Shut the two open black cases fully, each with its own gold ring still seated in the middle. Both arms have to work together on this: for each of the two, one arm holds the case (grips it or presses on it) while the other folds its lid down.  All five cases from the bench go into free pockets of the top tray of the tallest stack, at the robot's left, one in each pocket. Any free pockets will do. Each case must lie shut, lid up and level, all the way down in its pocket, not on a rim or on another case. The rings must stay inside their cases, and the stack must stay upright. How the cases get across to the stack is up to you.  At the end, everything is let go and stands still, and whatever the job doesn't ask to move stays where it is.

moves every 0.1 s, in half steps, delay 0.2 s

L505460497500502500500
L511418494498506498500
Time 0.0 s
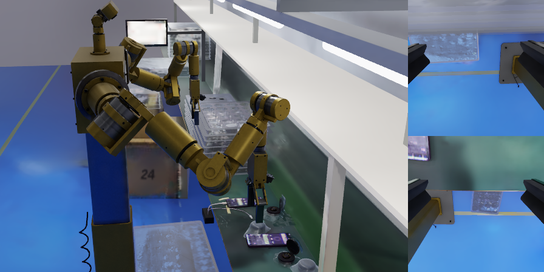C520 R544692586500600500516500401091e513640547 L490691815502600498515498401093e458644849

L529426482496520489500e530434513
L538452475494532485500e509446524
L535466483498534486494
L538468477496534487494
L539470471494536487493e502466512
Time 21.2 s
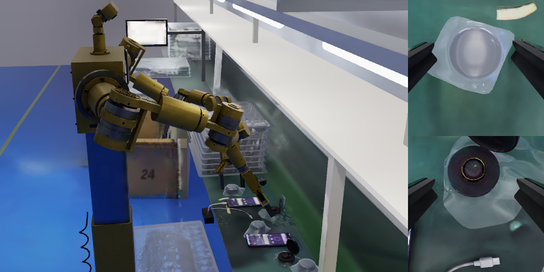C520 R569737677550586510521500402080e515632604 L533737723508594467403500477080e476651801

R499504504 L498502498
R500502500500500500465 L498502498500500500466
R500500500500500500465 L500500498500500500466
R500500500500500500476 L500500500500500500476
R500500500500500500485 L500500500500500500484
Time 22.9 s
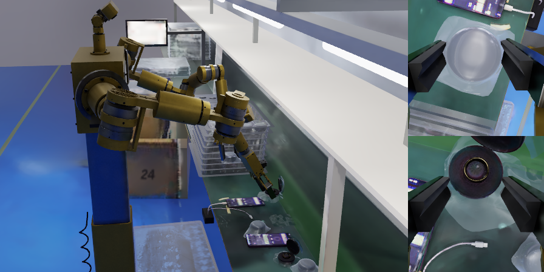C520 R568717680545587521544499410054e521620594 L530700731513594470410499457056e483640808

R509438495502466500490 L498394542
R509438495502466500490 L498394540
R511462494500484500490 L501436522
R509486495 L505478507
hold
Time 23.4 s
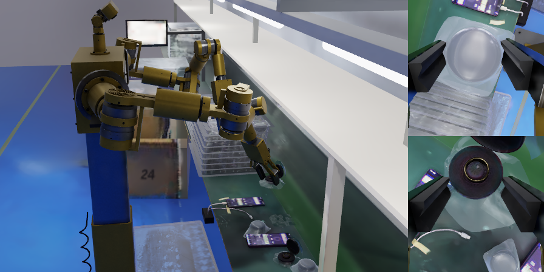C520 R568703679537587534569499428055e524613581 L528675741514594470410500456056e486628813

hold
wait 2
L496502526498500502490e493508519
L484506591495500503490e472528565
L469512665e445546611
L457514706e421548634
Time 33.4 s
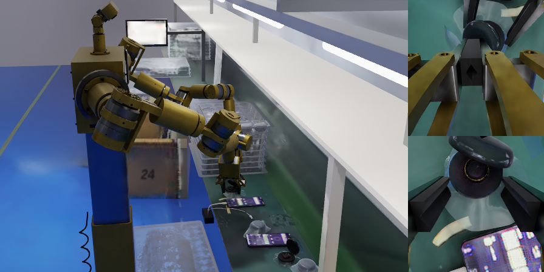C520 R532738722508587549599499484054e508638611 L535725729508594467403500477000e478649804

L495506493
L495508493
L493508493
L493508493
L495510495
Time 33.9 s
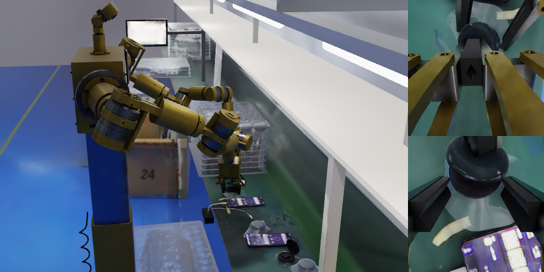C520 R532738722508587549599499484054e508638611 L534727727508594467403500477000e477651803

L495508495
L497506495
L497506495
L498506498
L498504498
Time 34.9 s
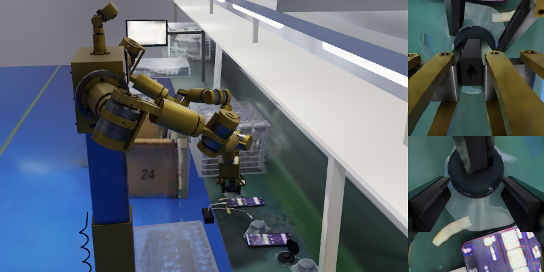C520 R532738722508587549599499484054e508638611 L532729725508594467403500477000e476652802

L498504498
L500504500
L500504500
L498504500
L500500500
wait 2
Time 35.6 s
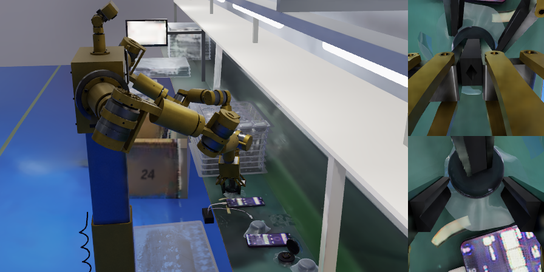C520 R532738721508587549599499485054e508638611 L532730725508594467403500477000e476652801

hold
hold
R500500500500500500520
R500500500500500500520
R500500500500500500516
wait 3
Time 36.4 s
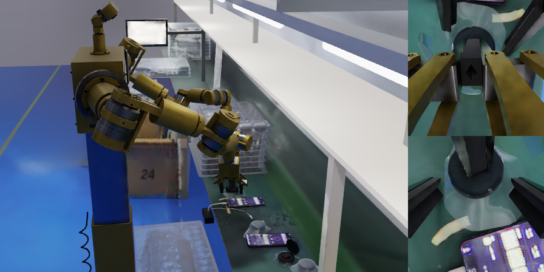C520 R532738721509587549599499485072e509638610 L532730725508594467403500477000e476652801

hold
R497482479 L500486498500496500500
R492464458 L503472496500494500500
R500460445 L503466496500494500540
R502460446 L505462495500492500540
R502460446 L505462495500492498540
R500460445 L507462495500494498540
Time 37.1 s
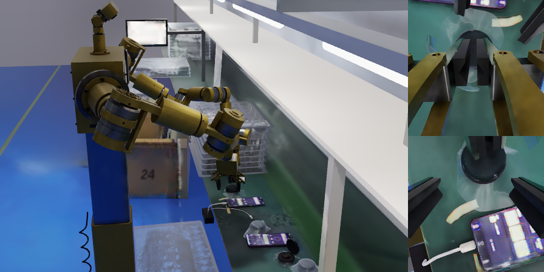C520 R529732716507587549599500485072e513636603 L532726724509594467404499473007e477651801

R503476466 L505478497500496500531
R508492489 L503492496500498500519
L500498498500500500506
hold
hold
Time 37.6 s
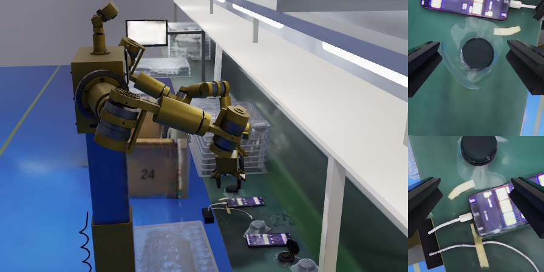C520 R528725707508587549599499485072e518631592 L534719723511594468405500468072e478649800

hold
R512502488500502498500e503496490
R543502456499510496500e511488467
R585504410495520493500e518476436
R620500364493528491500e522462406
R638496327493534491500e519450377
R639490290495540491500e508442356
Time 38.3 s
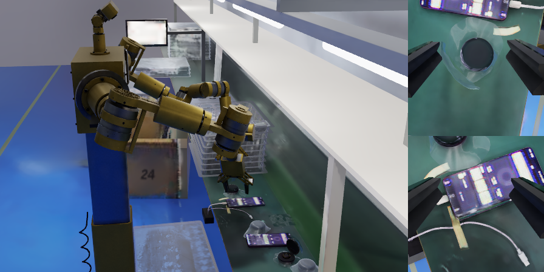C520 R540725694515587546597496475072e520627583 L533719723511594468405500468072e478649800

R627484264495546491500e492436341
R602480253497548493500e474434338
R570478254500548498500e453434341
R538478265504548501500e436440349
R512480287506548501500e425450365
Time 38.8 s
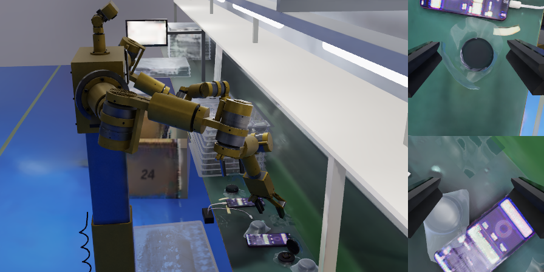C520 R567723646534587535582491444072e521615551 L533719723511594468405500468072e478649800

R489484320508544503500e422462387
R477488361507534505500e427472410
R475492401507526505500e439482434
R482496443506518503500e461490462
R494498475502506500500e484496485
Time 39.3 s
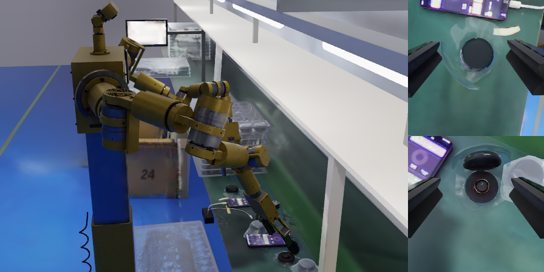C520 R568719596543587525553497415072e503603519 L533719723511594468405500468072e478649800

R499498494
hold
hold
hold
hold
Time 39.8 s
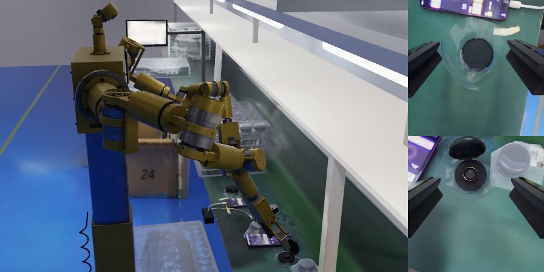C520 R566718591544586524549500413072e499602515 L533719723511594468405500468072e478649800

R501508504500502500510 L498506500500500500510
R501514508500502500510 L498514498500500500510
R498518512500500500507 L498516498500500500507
R499512508 L498510498
R499512506 L498510498
R501516506 L498514498
R501518508 L498516498
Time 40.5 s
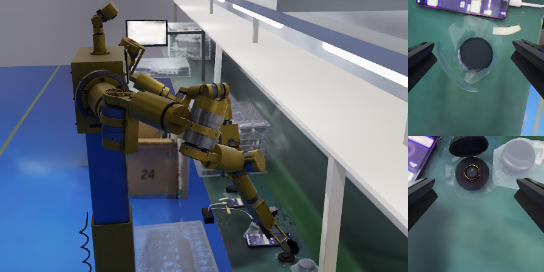C520 R566721592544587524548499412081e500603517 L533722723511594468405500468081e478650800

R501520506 L498516500
R501520506 L498518500
R501518504 L498516500
R501518504 L498516500
R503520505 L500516500
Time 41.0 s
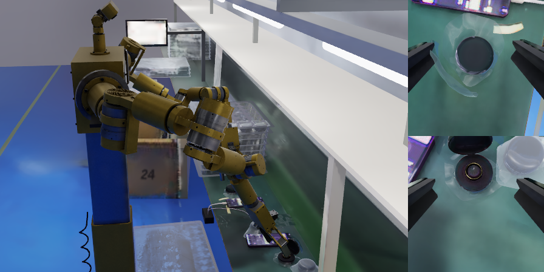C520 R567726593544587524548499412081e503605519 L533725722511594468405500468081e477652800

R501518504 L500516500
R502516502 L500516500
R504516503 L498514500
R502516502 L498514502
R502512502 L500512502
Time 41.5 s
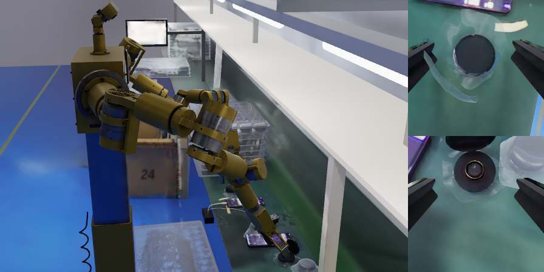C520 R568730594544587524548499412081e504606521 L533729722511594468405500468081e476653799

R502512502 L500510500
R502510502 L500508500
R502510500 L500508500
R502510502 L500508500
R502508502 L500508500
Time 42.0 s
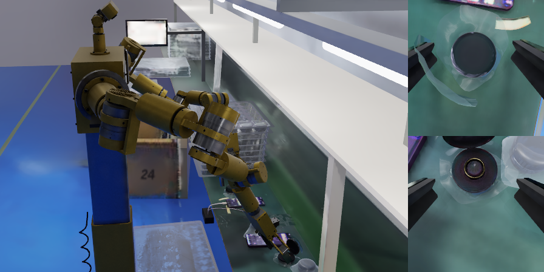C520 R569733594544587524548499412081e506608522 L533732722511594468405500468081e475654799

R500508502 L500508500
R500506500 L500504500
R500504500 L500504500
R502504500 L500504500
R502506502 L498506502
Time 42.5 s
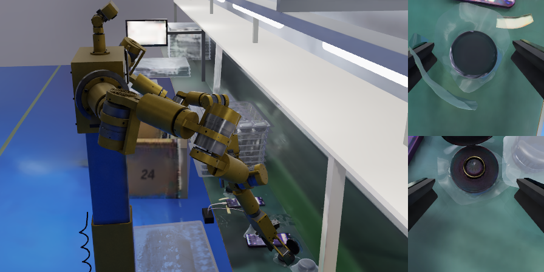C520 R569734594544587524548499412081e506609523 L533734722511594468405500468081e474654799

R500506502 L500504502
R500506502 L500504500
R502504500 L500504500
R502504502 L500506502
hold
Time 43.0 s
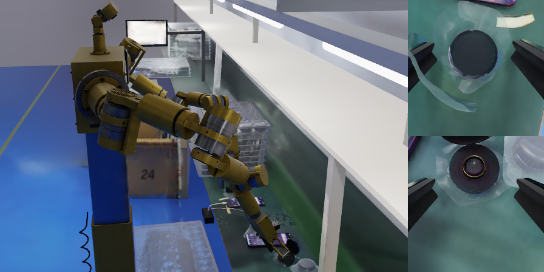C520 R569736594544587524548499412081e507610524 L533735722511594468405500468081e474655799

R500504502 L500502500
R500506500 L500502500
R500506500 L500504500
R500506500 L500506500
R500504502 L500504500
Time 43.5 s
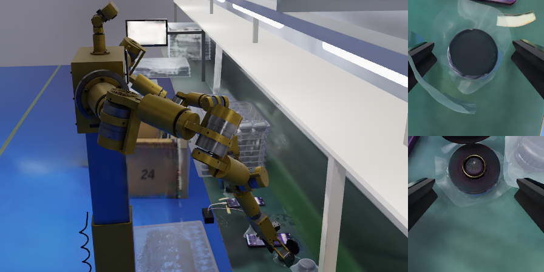C520 R569737595544587524548499412081e507610524 L533735722511594468405500468081e474655799

hold
hold
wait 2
R504500503500498500492 L502504500500500500492
R507502505500498500492 L502506500498500500492
R507502505500500500494 L500506500498500500494
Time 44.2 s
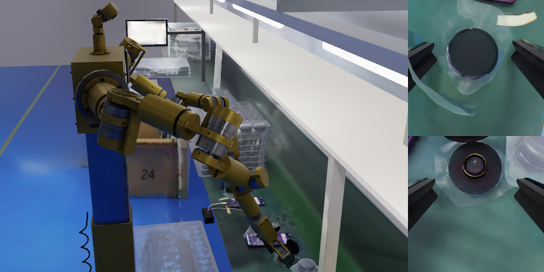C520 R569737595544587524548499412081e507610525 L533736722511594468405500468081e474655799

R504502503 L500506500
R502500502500500500466 L500502500500500500465
R500500500500500500465 L500500500502500500465
R500500500500500500476 L500500500500500500476
R500500500500500500484 L502500500500500500483
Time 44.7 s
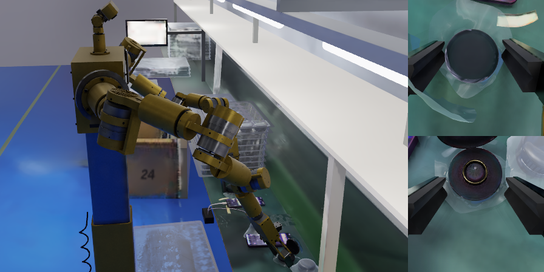C520 R571737596544586524548500412059e508611525 L533737722511594467405500468060e473656799

R500500500500500500484 L500502502500500500483
R500500500500500500484 L500500498500500500483
R500474500 L500452502
R500448500 L500402500
R504434501500496498490 L505382509498494498490
R506434501500492498490 L503386521498484498490
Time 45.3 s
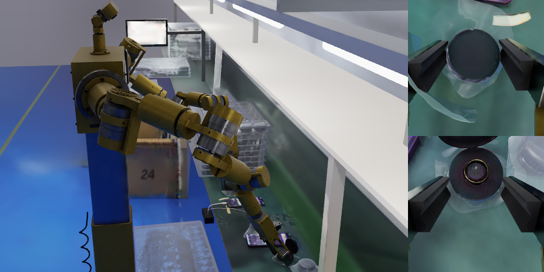C520 R570735596543587524548500413055e507609525 L532732722510594468405499468056e475654799

R506434499502482498490 L501390536500482498490
R506434499502470498490 L497392546500484498490
R509434493500468500490 L496394550498490498490
R509434495500470500490 L496394550
R509434497502470500490 L496392552
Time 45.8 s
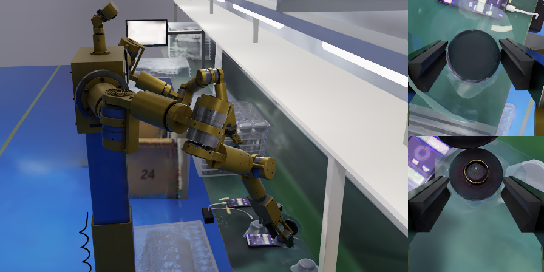C520 R569719597538587532565499424055e501602518 L530703730514594469410499456056e480645805

R507434497502468500490 L496392552
R507434497502468498490 L496392552
R506436499502468498490 L496392550
R506462499502484500490 L502434529
R508486501 L505476507
